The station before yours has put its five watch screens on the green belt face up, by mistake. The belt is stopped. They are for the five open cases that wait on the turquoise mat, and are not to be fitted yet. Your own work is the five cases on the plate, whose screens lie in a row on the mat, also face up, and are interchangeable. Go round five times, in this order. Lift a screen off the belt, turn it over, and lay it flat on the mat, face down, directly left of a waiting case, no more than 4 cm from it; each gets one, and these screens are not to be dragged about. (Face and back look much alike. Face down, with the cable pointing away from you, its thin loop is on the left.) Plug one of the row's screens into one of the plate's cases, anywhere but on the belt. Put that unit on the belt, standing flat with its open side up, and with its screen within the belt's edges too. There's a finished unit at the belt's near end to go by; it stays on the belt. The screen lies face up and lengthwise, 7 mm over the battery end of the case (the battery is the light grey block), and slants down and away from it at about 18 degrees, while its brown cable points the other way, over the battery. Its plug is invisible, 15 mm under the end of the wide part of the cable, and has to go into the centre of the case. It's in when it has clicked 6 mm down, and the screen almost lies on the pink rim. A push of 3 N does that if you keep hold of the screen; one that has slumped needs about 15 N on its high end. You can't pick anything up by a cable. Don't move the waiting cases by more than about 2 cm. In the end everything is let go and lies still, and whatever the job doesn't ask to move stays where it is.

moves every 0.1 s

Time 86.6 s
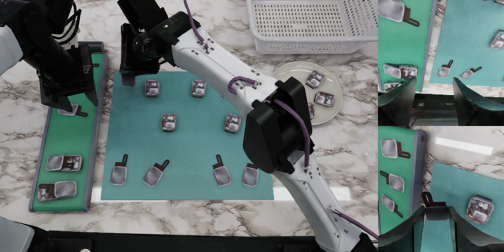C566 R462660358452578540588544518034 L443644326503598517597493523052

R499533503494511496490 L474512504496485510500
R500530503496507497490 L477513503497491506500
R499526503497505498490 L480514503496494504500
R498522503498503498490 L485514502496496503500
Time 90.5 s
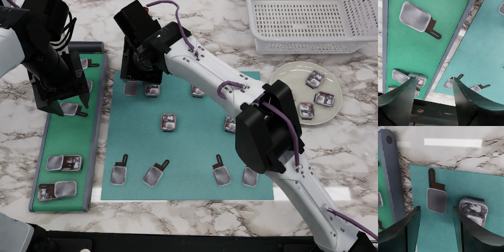C566 R464667357464583543593537505045 L436651328495599514594500534052

R533447508508510497500
R545459507505511493500
R553466509504512493511
R557470511505513493511
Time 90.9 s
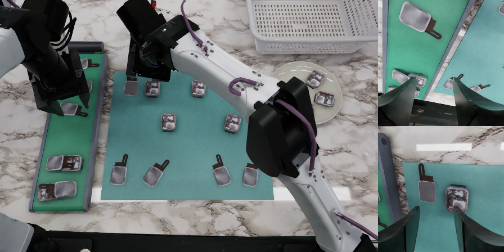C566 R473663356474585545596529500051 L436651328494599514594500534052

R561472512506513493508
R559468515509514495500 L505500498
R555466515511513497500 L511501496
R552466516512512498500 L515502495
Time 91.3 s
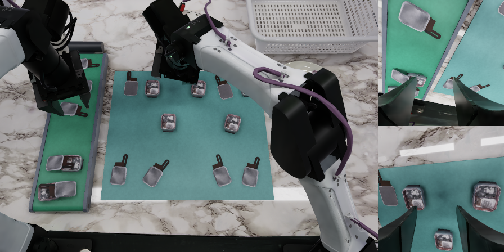C566 R491664355489588547598518489055 L437651328495599515594500534052

R551466517513512498500 L523504491
R550468517514512498500 L529505488
R551470516514512497500 L531507486
R553471516514512497500 L535509483
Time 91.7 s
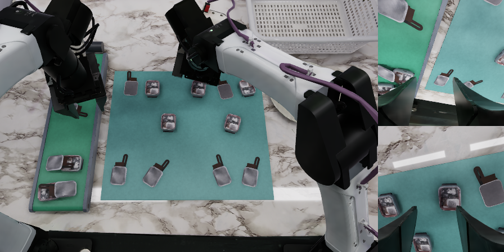C566 R505664356499586551597513480055 L446651326495599515595500532052

R552471517514511497500 L538511481
R553471516514511496500 L540512480499497501500
R539471515513508497500 L528511485500497501500
R539472514513508497500 L527512485499496501500
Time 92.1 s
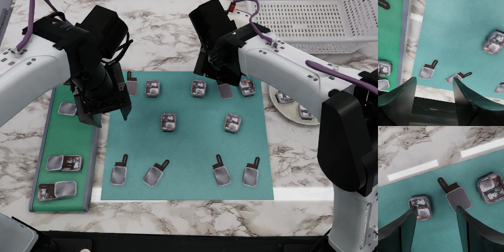C566 R518663358509583555595509472055 L458652321496599515595499531052

R542473513513508496500 L528515485499496502500
R550475511512509495500 L536516483499496502500
R540474510511507497500 L529514485
R543473513512508497500 L529512487500497501500
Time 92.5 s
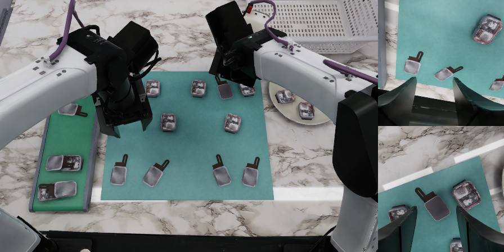C566 R529663358516580558594505466055 L468655316495599514595500531052

R544474512513508496500 L530510489501496501500
R551476510513509494500 L537511488501496501500
R539476509511507496500 L531508491
R541474511512508495500 L532505493502497500500
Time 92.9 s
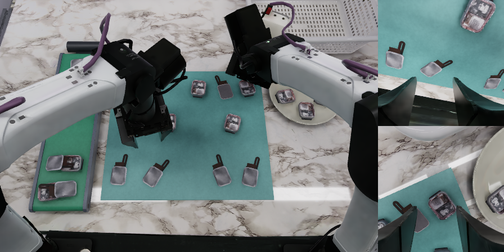C566 R540663359524577559592502460055 L477658311494599512595502531052

R544475512513508495500 L533504493503496499500
R553477509513510494500 L540506491503497500500
R541476508512507495500 L531506489
R544475510513508495500 L531506490501497500500
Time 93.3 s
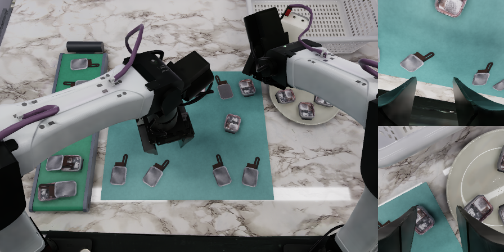C566 R551664359532573560589499454055 L488660308494599513595501531052

R544474511513508494500 L531505491501496500500
R550477508513509493500 L540505490502497500500
R540476508512507495500 L530505489
R544476508513508494500 L529506486
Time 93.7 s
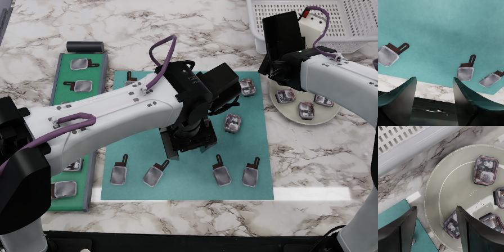C566 R562664360539568561586497448055 L500661305496599515595499531052

R545475508513508494500 L528506487500497502500
R550476508514509493500 L536506487501497502500
R540475507512507494500 L528506487
R539477508511506496500 L522509486500498503500
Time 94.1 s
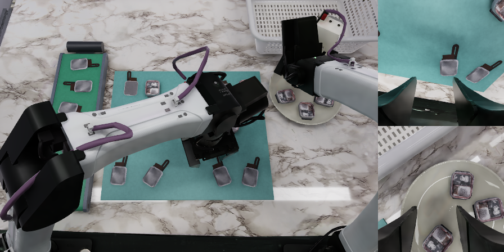C566 R573665360547564561582495443055 L510663301496599515595499532052

R534478507510503497500 L516508490500497503500
R532480506509502498500 L518508492500497502500
R529481505508501499500 L517509490
R525480506508500500500 L513508490
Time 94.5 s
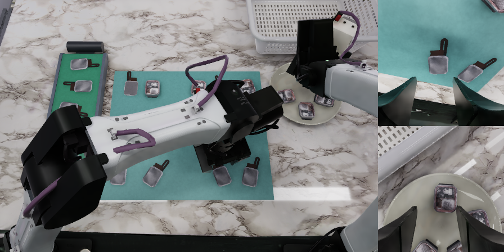C566 R582665361550561561580494441055 L517666299496599515594499533052

R516483506508499500500 L507508492
R510486504507498501500 L503509495
R507488504507499501500 L501510496
R506490504506499501500 L501511497
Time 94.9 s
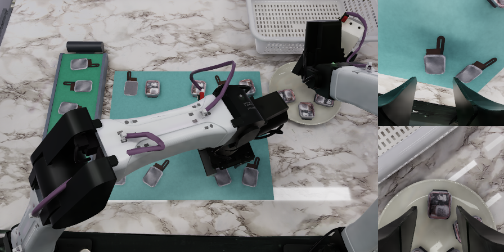C566 R584666361549561562580495441055 L518668298495599514594500534052

R506491504506499500500 L502512496
R506494503506499500500 L502513496
R506494502505500500500 L501511496
R506494501504500500500 L500509496
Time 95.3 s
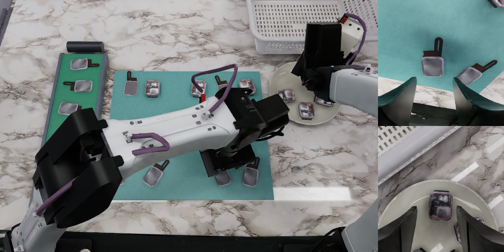C566 R584666362549560564581496442055 L519669298495599514594500534052

R506492502504500500500 L498508496
R507492502504500500500 L497508496
R507492502504500500500 L497508495
R507493501503500500500 L496508495
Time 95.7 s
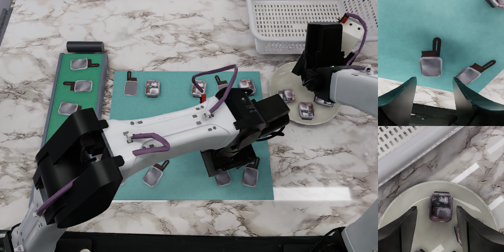C566 R585666362549559564581496441055 L520669298495599514594499534052

R506493501 L496507495
R503492501 L495506497
R500492502 L497503499
R499492501 L497502500
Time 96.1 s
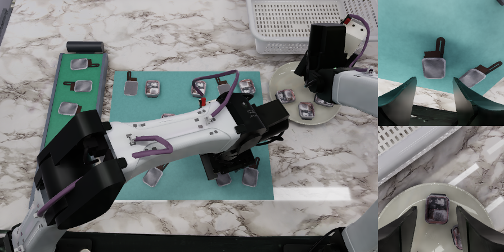C566 R586667362549559564581497441055 L519671297494599514594501534052

R499492501 L499501500
R499493501 L499500500
R499497500
hold
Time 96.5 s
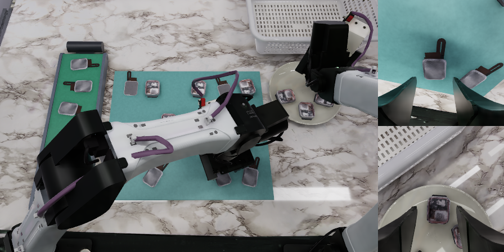C566 R586664362549557566581498441055 L519671297493599515594501534052

R500502499
R501502499
hold
R500502499
hold
hold
R501502499
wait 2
L501504500
L500508500
L500511500
L499513499500499501500
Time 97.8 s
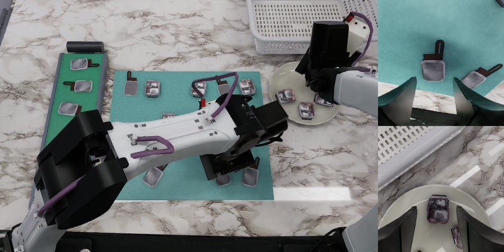C566 R586664362549558566581498441055 L519672297494599515594500534052

L498512499
L498510498
L497509498
L498507498
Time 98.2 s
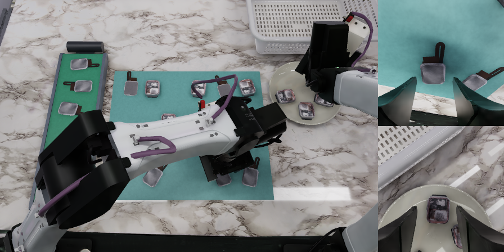C566 R586664362549558566581498441055 L519674297494599515594500535052

L498506498
L497509498
L497512498
L497512498
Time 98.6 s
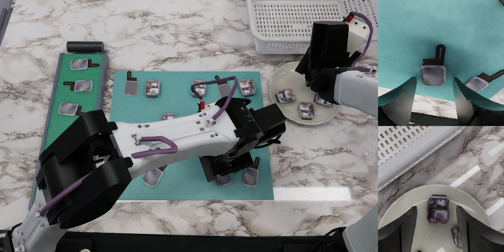C566 R586664362549558566581498441055 L519675297493599515594501535052

L498509498
L499506499
L499504499
L499504499
L499504499
L499504499
L499503499
L499503499
R501505499501505500500 L499503499
R502509498501509501500 L499503499
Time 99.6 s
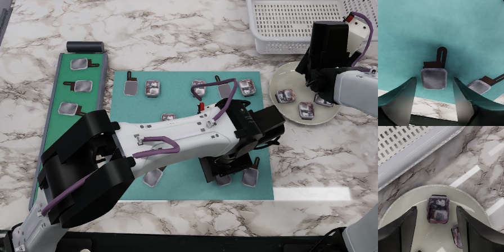C566 R586664362550557565580498440055 L518676297493599515594501535052

R503513498501509500500 L499503499
R502515498500507500500 L499503499
R500514499500504500500 L499504499
R499510501 L499503499
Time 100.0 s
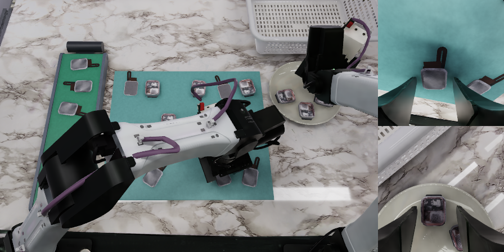C566 R587668361553558562577498436055 L518676297493599515594501535052

R498510502 L499503499
R498510503 L499503499
R498510504 L499503499
R498507504 L499503499
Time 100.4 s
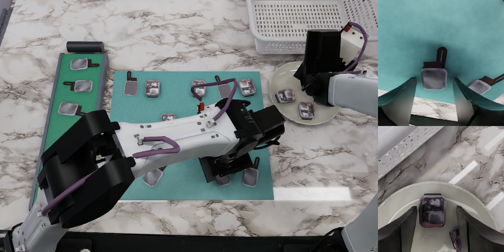C566 R587671361553559561577497436055 L518676297493599515594501535052

R498504504 L499503499
R498501503503501500500 L499503499
R498501503 L499503499
R498501502 L499504499
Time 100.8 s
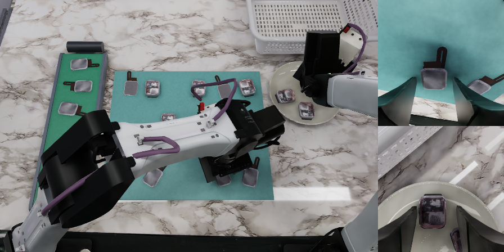C566 R587672361553558561577498436055 L518676297493599515594501535052

R498500503 L499503499
R498500503 L499503499
R498501502 L499503499
R498501501 L499503499
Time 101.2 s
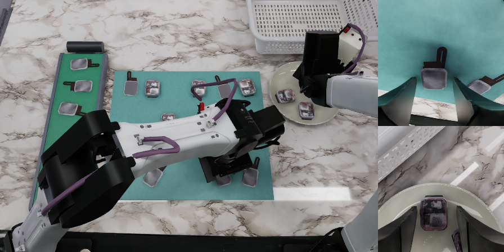C566 R587672361554557562576499435055 L518676297493599515594501535052

L499503499
L499503499
L499503499
L499503499
R500500500500500500472 L499503499500500500473
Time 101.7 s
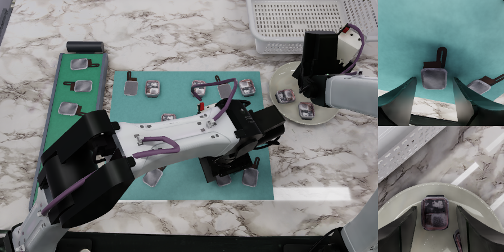C566 R587672362554557562576499435052 L519676297494599515594501535048

R500500500499500500472 L499504499500500500473
R500500500500500500479 L498503499500500501480
R500500500499500500490 L496503498499500502492
R500500500499500500490 L495503497499500502492
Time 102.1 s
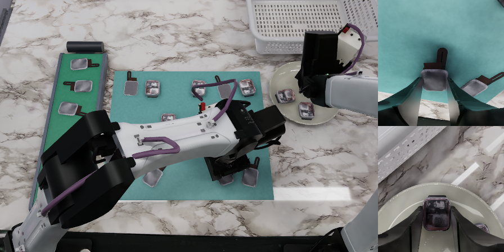C566 R587672362554557562576499435038 L520676298495599516594499535034

R500500500499500500490 L495503497499500502492
R500490500 L495494497
R500481500 L495485497
R497465499498495500490 L493470499502503502490
R494449499498490501490 L491455501505507502490
R480446497499487502490 L481451509508509502490
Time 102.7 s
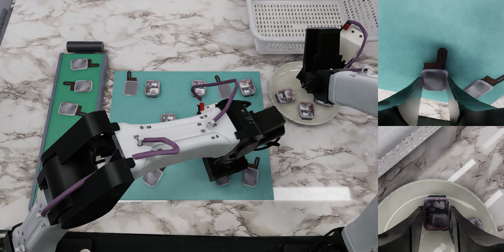C566 R586668360552560560577496437038 L517675297491598516594503534034

R467450496501485502490 L474448517509511499490
R457465492499485502490 L469450524510511497490
R450483486496484502490 L460462526509511499490
R451490485496485502490 L458474531509510500490
